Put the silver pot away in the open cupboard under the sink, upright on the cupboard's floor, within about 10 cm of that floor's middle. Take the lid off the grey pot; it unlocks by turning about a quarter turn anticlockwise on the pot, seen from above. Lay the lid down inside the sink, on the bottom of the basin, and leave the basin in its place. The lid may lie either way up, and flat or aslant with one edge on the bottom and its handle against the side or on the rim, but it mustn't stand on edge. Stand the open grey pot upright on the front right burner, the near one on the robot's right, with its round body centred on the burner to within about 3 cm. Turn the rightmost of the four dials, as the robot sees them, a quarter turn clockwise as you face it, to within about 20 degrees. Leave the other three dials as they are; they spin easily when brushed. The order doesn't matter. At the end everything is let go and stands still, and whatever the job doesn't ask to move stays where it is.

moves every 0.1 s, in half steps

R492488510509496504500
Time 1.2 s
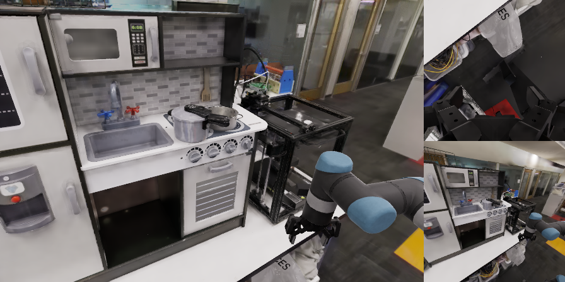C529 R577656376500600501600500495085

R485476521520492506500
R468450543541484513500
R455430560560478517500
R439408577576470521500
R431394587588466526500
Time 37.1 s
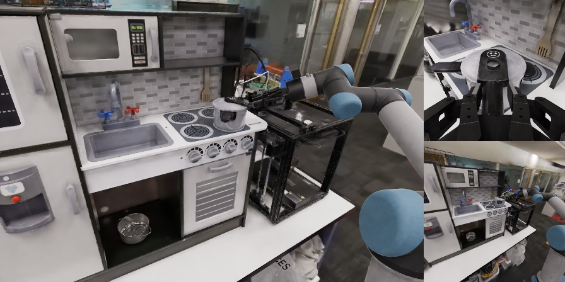C529 R541576459410541516518501598035

R496504498500500500465
R496504498500500500465
R496504498
R497490495500500500472
R497478495500500500472
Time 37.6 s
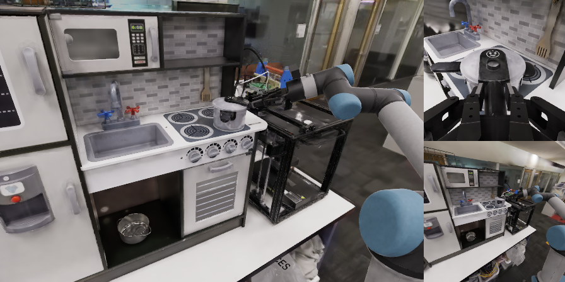C529 R540576460410540517518500598028

R497466495500500500472
R498458497
R498466497
R497476499
R497488499
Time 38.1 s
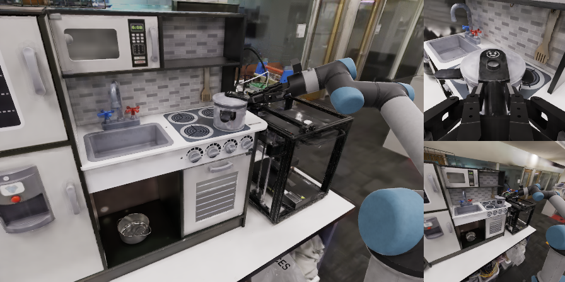C529 R540571459410540517519500598028

R497494499
hold
hold
hold
hold
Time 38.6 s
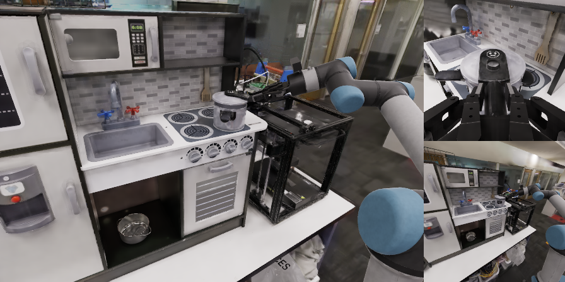C529 R540570459410540517518500598028

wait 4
R485500488500504500490
R468500475501508497490
R435500448501514497490
R404498423501520497490
R376496400501526497490
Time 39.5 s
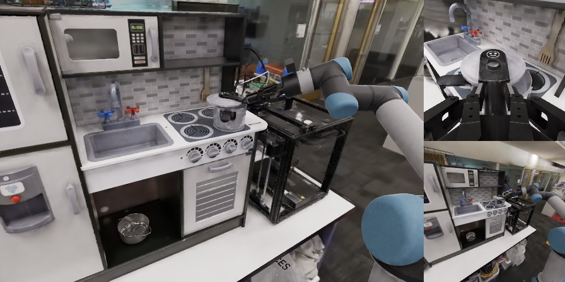C529 R533571455412542521523500597028

R356496384499532498490
R341500379498534497490
R331506378497534495490
R324514385496532493490
R321520392495532491490
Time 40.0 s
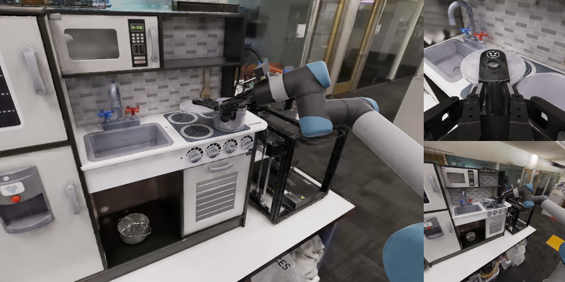C529 R509572438418545534539501592028

R317526397494530490490
R315532402493530488490
R313536406492530486490
R311538407492530486490
R311538407492530486490
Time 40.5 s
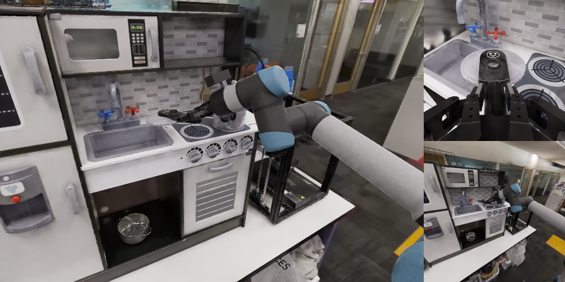C529 R481577424427552544553501585028

R312538409492528486490
R334542424488524481490
R353544440485520476490
R386554471477514467490
R412564498470510459490
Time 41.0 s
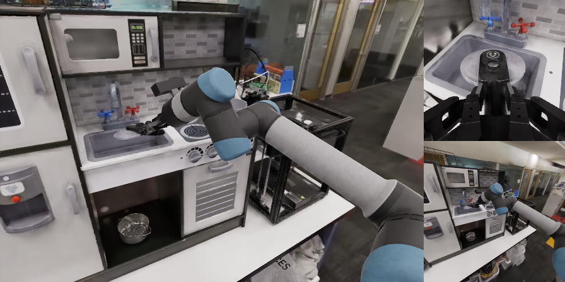C529 R457584414439563548562500578028

R439562512470506462490
R458560516473504467490
R476554515480502475490
R484550512484500482490
R491538508491500489490
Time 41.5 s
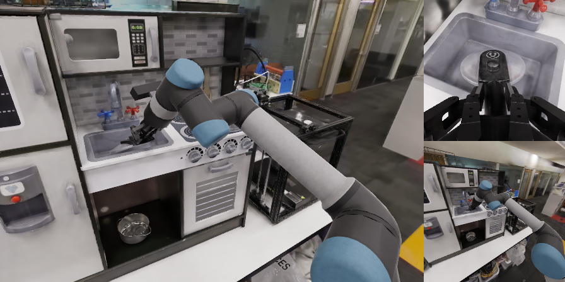C529 R450592416451578540564500577028

R494524506494500494490
R497514502
R498508501
hold
hold
hold
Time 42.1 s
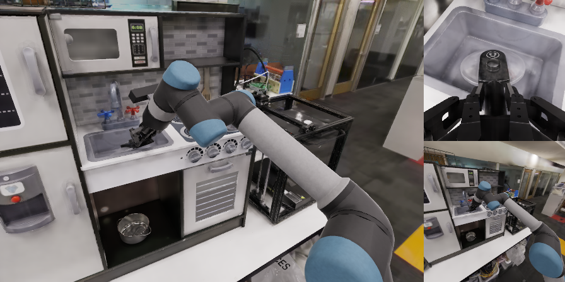C529 R450595416453579539564500577028

R498502501499500498540
R499502503499500498540
R501502502500500500540
R501500502500500500540
R510484494500500500540
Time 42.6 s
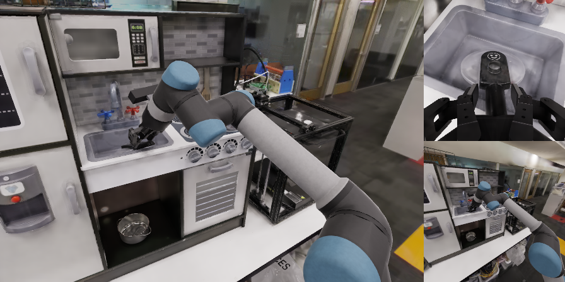C529 R450595416453580538564500577052

R519468486500500500540
R538440467504502502527
R557414451506506506518
R579396426516514514516
R596390404523520521507
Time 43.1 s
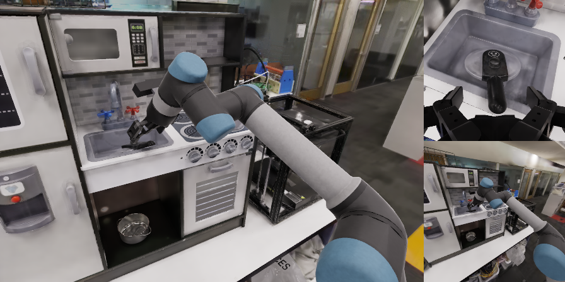C529 R455588412453578541566500576085

R602392395526524526500
R606398390529526529500
R591414404526524526500
R577430420521520522500
R555452445514514515500
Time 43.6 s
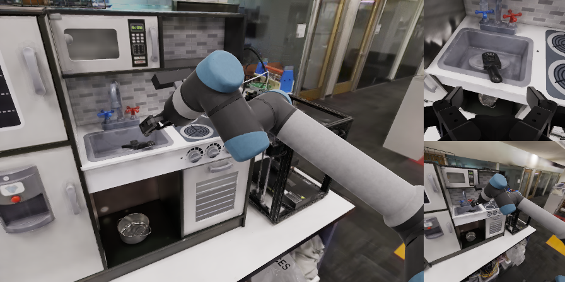C529 R468574398450565556574500567085

R536468464509510511500
R522480479506506506500
R513488487
R509490492
R506492494
